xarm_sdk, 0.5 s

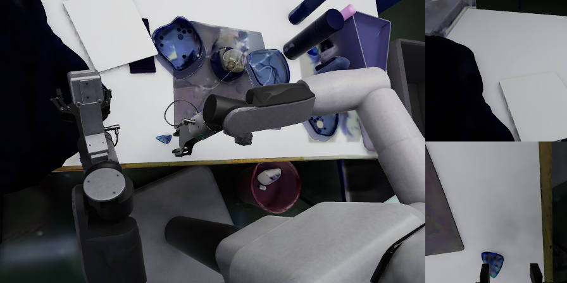R 310 24 48, -1 16 -99, -88 47 9, 39. L 467 215 185, 82 -12 -56, -14 -99 0, 70. Camera 261 277 849, 2 -40 -92, -38 -85 36
right.set_servo_cartesian([309.8, 24.4, 48.2, 175.0, 7.6, -119.1])
right.set_gripper_position(476)
left.set_servo_cartesian([467.1, 215.1, 184.7, 179.7, -55.7, -8.1])
left.set_gripper_position(850)

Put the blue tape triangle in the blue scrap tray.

right.set_servo_cartesian([326.3, 31.8, 46.9, 179.3, 2.3, -115.3])
right.set_gripper_position(466)
